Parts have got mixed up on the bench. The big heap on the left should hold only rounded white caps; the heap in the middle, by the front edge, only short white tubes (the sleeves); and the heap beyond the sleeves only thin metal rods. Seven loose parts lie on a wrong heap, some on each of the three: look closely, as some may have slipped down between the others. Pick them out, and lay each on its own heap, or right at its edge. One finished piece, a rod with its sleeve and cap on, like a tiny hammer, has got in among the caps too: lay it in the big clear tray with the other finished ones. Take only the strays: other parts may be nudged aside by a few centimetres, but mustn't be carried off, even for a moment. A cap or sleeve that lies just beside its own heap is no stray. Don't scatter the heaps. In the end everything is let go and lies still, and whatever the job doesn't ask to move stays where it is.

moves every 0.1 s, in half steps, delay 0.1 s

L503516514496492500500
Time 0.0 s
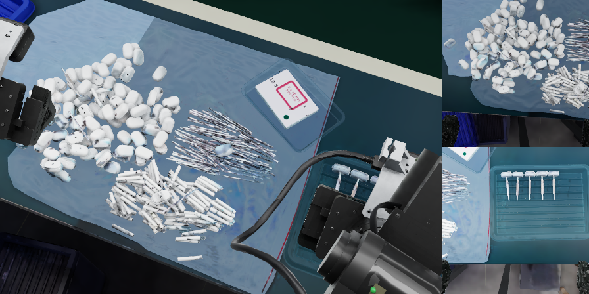C567 R540646288518588543593499462094 L434647329515589543594501466094

L506534528491484499500
L509556546484474497460
L514568559482466498460
L509552552487470499460
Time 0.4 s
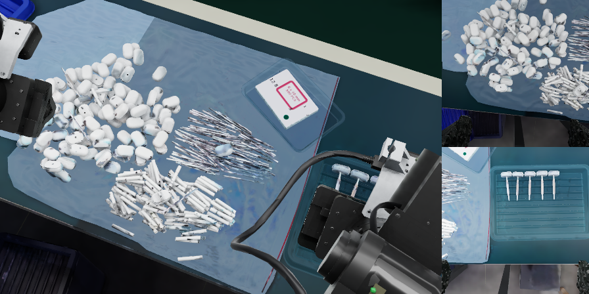C567 R540646288518588543593499462094 L435654333513592536596497474056

L509550552489466500460
L508550555489464500469
L507546548491468499489
L509552552489466500500
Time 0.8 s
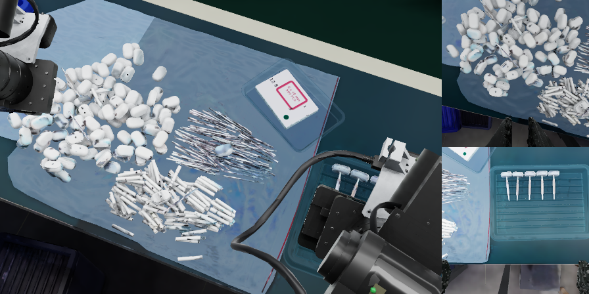C567 R540646288518588543593499462094 L436662339508595530599496486015

L508552557489464500500
L510544550491468499500
L510544556491466499500
L512538560491464499500
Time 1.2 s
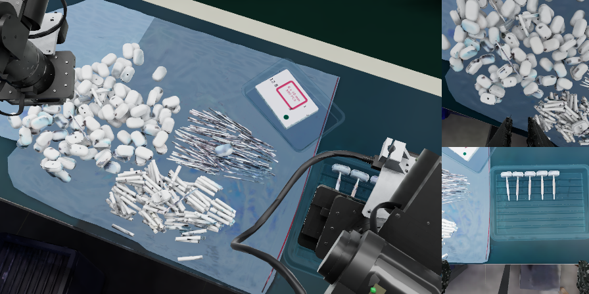C567 R540646288518588543593499462094 L437673346504598520600495502015

L511528553496470500500
L511540553492468501500
L513546551488466502500
L512536549490470502500
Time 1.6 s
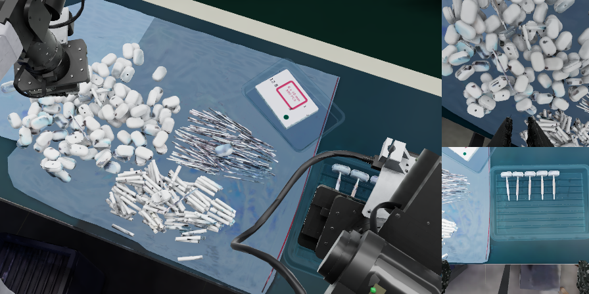C567 R540646288518588543593499462094 L439681354503599514598495517015

L510548543485468501500
L508552540484466502500
L508544533485470501500
L504550518484470502500
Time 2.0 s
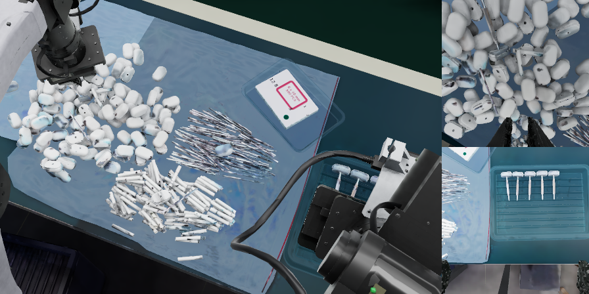C567 R540646288518588543593499462094 L441689363501600510595496531015

L501548504481472501500
L501544502481474501500
L501540502483476500500
L502536493485482501500
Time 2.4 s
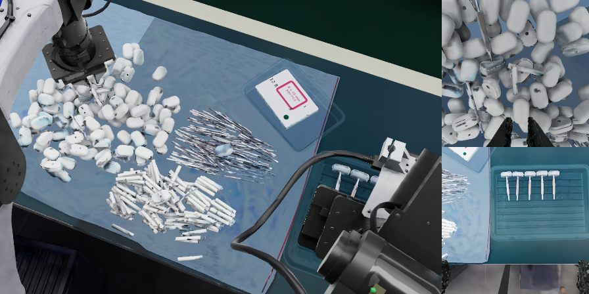C567 R540646288518588543593499462094 L442697367500600504591498542015

L500528487489488500500
L500522487492492501500
L500528487492496501500
L500530489494496500500
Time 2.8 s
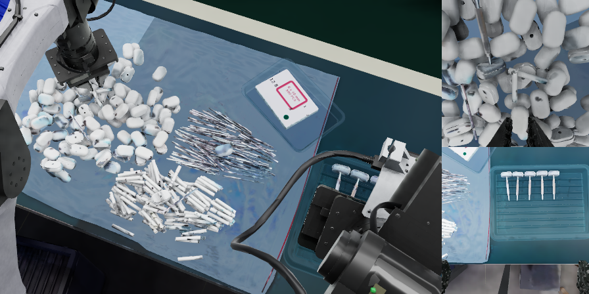C567 R540646288518588543593499462094 L442701367500600501588500547015

L499530492494496500500
L499530492494496500500
L502522493496496500500
L501520491494498500500
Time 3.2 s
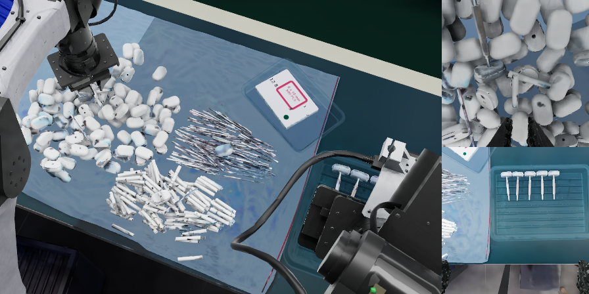C567 R540646288518588543593499462094 L442704367500600501588500547015

L501514491494498500500
L499512492494498500500
L499512492494498500500
L499512492494498500500
L501512491494498500500
L501510491494498500500
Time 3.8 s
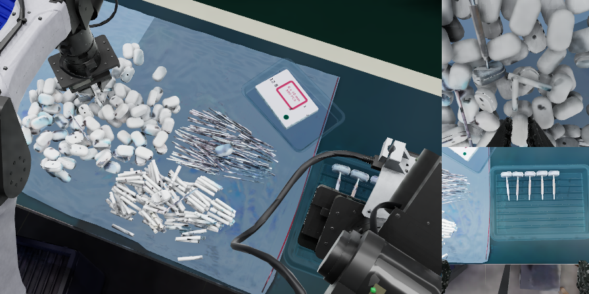C567 R540646288518588543593499462094 L442705367500600501588500547015

L499506492
L500502494
L500500494
L500500494
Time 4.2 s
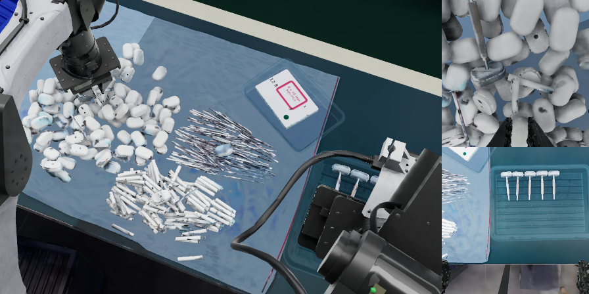C567 R540646288518588543593499462094 L442706367500600499588500548015

L498500494
L498500494
L498500494
hold
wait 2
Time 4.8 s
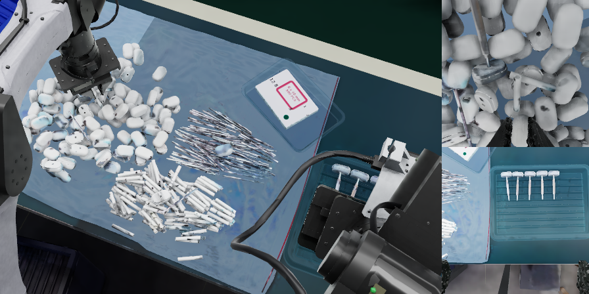C567 R540646288518588543593499462094 L442706366500600498588501548015

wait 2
L501504497
L500510496
L500518494
L502518499
L503514507506498500500
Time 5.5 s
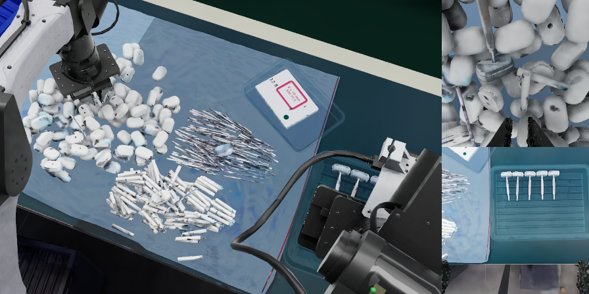C567 R540646288518588543593499462094 L441708363499600494588504548015

L504510518510498498500
L503510520512498498500
L503512520512498498500
L503512520512498498500
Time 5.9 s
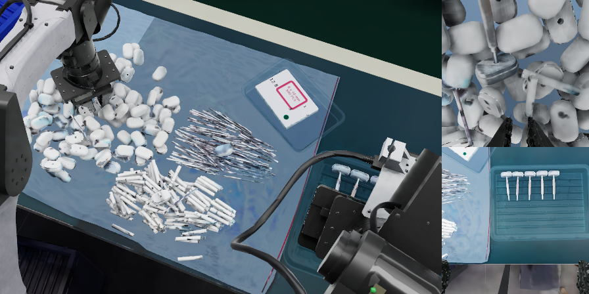C567 R540646288518588543593499462094 L441711362499600494588504548015

L505510519510500498500
L503506520510500498500
L503506520510500498500
L503506518510500498500
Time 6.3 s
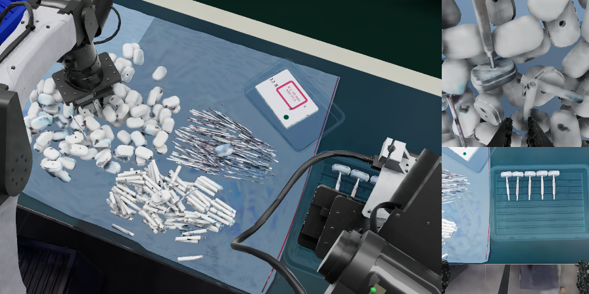C567 R540646288518588543593499462094 L441713363499600494587504548015

L504504516508500499500
L504502518508500499500
L502500516508500499500
L502500516508500499495
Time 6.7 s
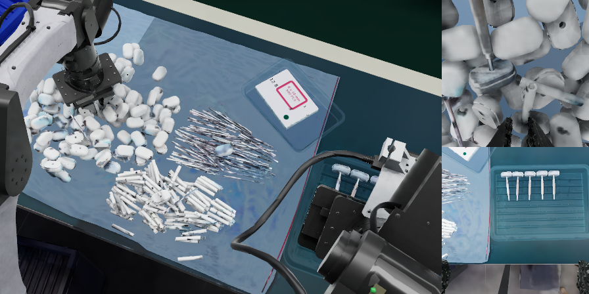C567 R540646288518588543593499462094 L441713363499600495588503548015

L501500515508500499495
L502500510506500498495
L502500506504500499495
L501498502502500499495
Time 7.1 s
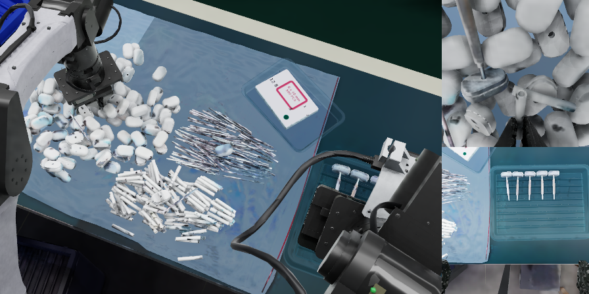C567 R540646288518588543593499462094 L442714365500600498588501548006

L500496500500500500495
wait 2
L500488500500500500507
L502480499
L500470500
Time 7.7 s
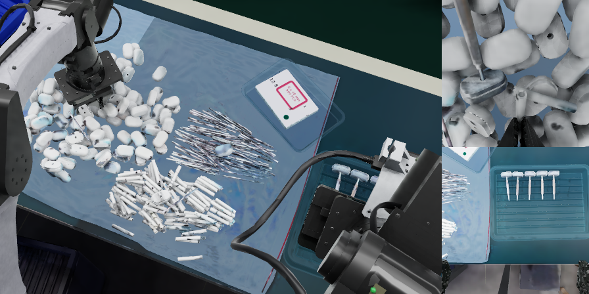C567 R540646288518588543593499462094 L442714365500600498588501548005

L500458500
L500458500
L499464498
L498472494
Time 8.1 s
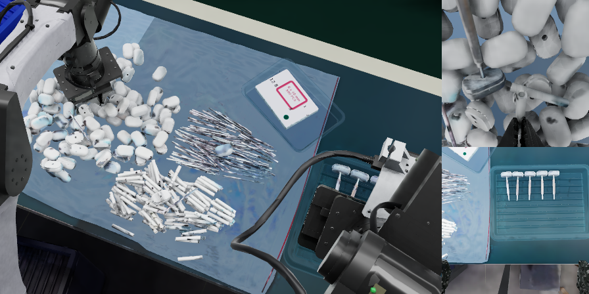C567 R540646288518588543593499462094 L442712366500600499588501548005

L498474494
L499476496
L499476498
L499478498
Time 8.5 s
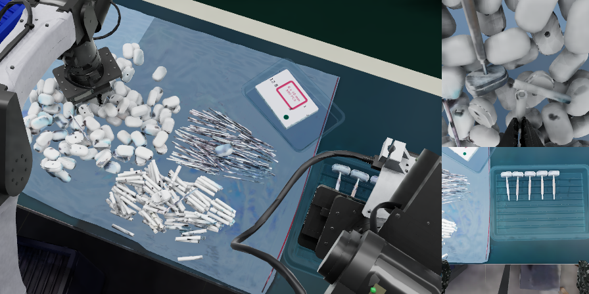C567 R540646288518588543593499462094 L442711365500600498588502548005

L499482498
L499488498
L500488500
L501490504
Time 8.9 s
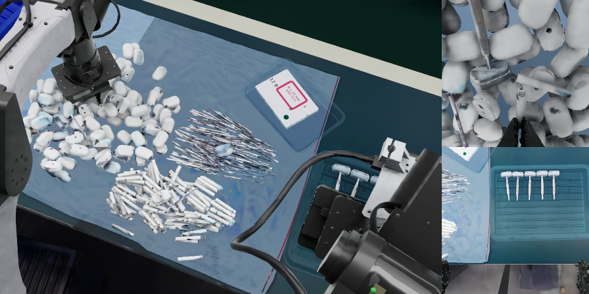C567 R540646288518588543593499462094 L442710364499600496587502548005

L500492504
L501494504
L501496502
hold
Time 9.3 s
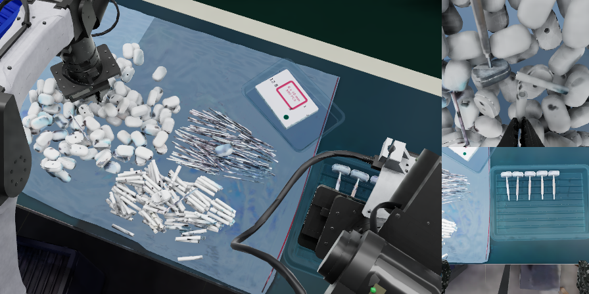C567 R540646288518588543593499462094 L442709365500600498587502548005

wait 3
L502480495500504500500
L505460490500508500500
L513456465496522500500
L523462442494536500500
